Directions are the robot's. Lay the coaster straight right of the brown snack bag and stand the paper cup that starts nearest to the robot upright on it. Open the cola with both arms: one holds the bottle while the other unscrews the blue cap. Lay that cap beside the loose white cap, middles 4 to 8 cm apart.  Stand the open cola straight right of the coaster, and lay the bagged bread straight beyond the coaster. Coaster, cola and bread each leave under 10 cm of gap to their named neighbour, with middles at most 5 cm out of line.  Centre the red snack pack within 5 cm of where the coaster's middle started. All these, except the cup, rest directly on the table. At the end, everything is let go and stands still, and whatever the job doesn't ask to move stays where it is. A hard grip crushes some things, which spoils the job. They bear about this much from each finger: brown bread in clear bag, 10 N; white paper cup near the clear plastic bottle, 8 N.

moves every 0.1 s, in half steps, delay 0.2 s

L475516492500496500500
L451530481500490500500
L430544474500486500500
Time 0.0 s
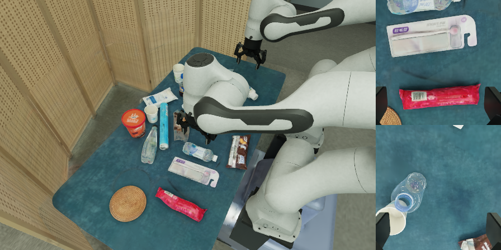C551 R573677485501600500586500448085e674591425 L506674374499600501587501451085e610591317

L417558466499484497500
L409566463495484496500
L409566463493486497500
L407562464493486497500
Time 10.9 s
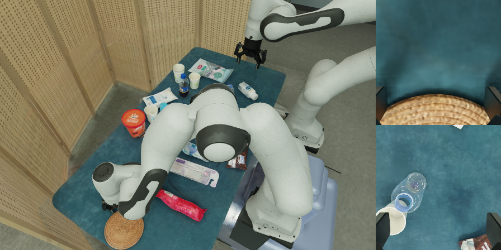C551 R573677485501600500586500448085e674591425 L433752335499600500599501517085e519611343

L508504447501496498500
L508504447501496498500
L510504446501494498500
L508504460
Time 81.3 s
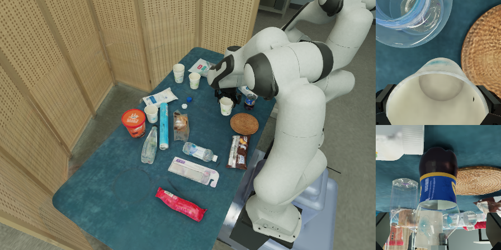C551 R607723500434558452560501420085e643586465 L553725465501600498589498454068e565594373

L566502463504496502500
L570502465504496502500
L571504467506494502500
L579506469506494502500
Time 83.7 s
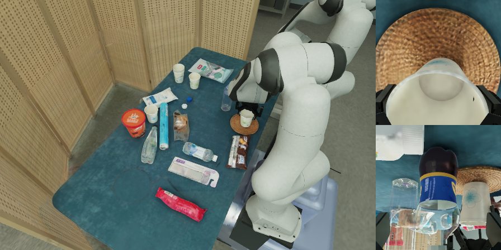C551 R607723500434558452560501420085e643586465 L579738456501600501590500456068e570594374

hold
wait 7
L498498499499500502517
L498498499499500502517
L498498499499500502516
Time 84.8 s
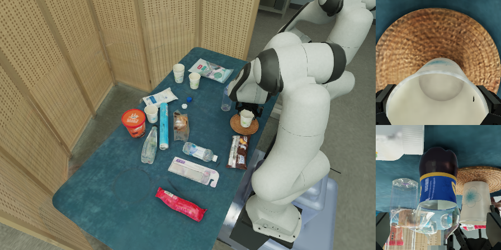C551 R607723500434558452560501420085e643586465 L579738456501600501590500456069e570594375

hold
hold
hold
hold
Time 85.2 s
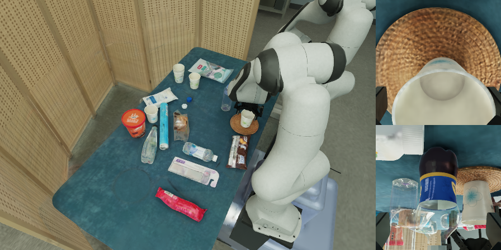C551 R607723500434558452560501420085e643586465 L579738456500600501590500456085e570594375

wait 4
L500464500
L500430500
L499386502501496498500
L502352501502494496500
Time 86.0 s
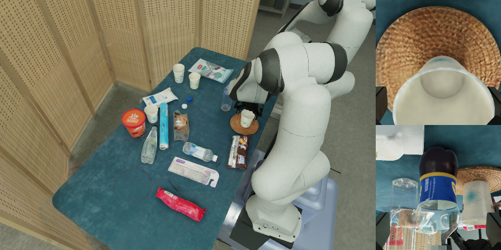C551 R607723500434558452560501420085e643586465 L578736455499600500590501456085e572592371

L467354497502492496500
L431368492502490496500
L407414488500490496500
L400454490501490494500
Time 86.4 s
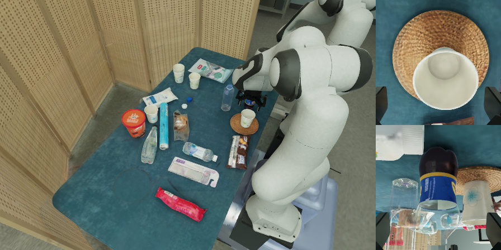C551 R607723500434558452560501420085e643586465 L575714455497600500592503461085e577587360

L403482493499492491500
L434500498499494491500
L437502499499496491500
L436500501499496491500
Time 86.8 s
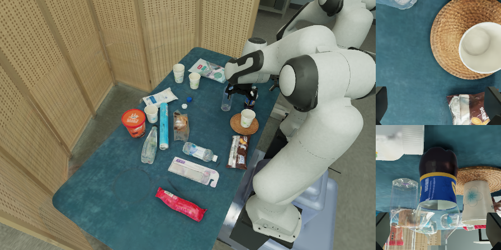C551 R607723500434558452560501420085e643586465 L559707453496600500594504467085e578585352

L423498502499494491500
L437498504499496491500
L430504505501496492500
L428508506501496492500
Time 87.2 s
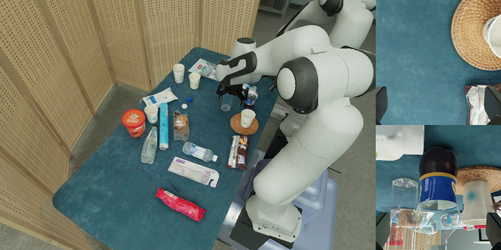C551 R607723500434558452560501420085e643586465 L548706451496600500596504471085e577585352

L417514506501494492500
L431516507499496491500
L426522510499496491500
L423528512499496491500
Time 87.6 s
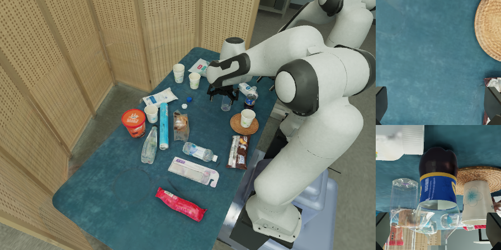C551 R607723500434558452560501420085e643586465 L537705449496600500597504475085e574585352

L412532512499496491500
L427530512501498492500
L423532512501498494500
L418534513501498494500
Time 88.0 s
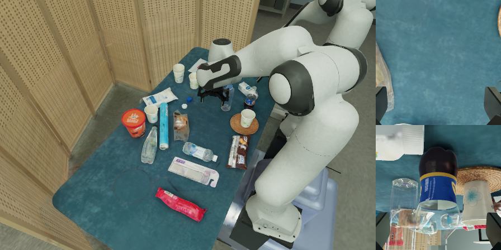C551 R607723500434558452560501420085e643586465 L526707448498600500598502480085e571586354

L408536512502496496500
L422534514
L416536514502498496500
L413538515502498496500
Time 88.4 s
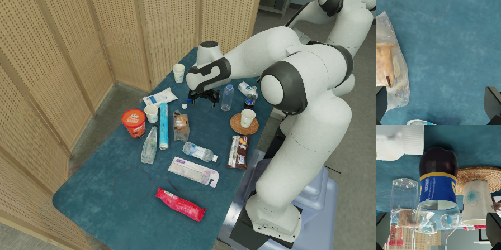C551 R607723500434558452560501420085e643586465 L516709447498600500599501484085e566587357

L407538514502498496500
L418536515
L424536515502500496500
L435534515502500496500
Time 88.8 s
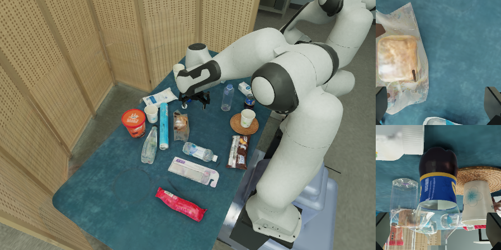C551 R607723500434558452560501420085e643586465 L505711446499600499599501488085e561589360

L442530514
L446528514502500496500
L453526513
L458526512
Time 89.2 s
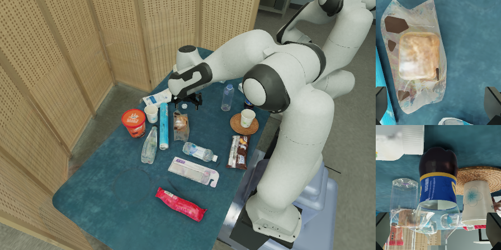C551 R607723500434558452560501420085e643586465 L497713446499600499600501490085e557591363

L465524511
L467524510501504498500
L467524510
L467524510
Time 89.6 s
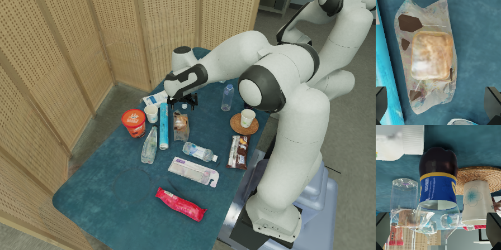C551 R607723500434558452560501420085e643586465 L493714446499600500600501492085e555592364

L472522510502502496500
L476522509
L483522510
L484520511502504496500
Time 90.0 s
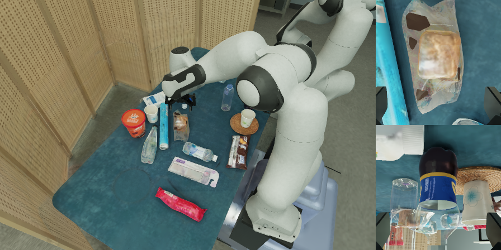C551 R607723500434558452560501420085e643586465 L491714446499600500600501493085e554593365

L488520512502506496500
L488518512502504496500
L493514510
L499508508
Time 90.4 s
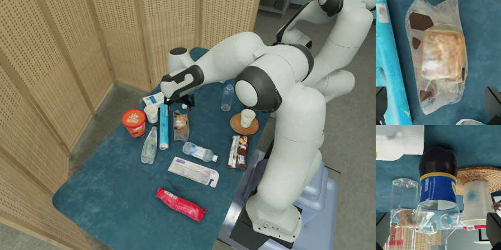C551 R607723500434558452560501420085e643586465 L489716446499600499600501491085e553594365

L502502505
L505496504
L504494502
L504494500
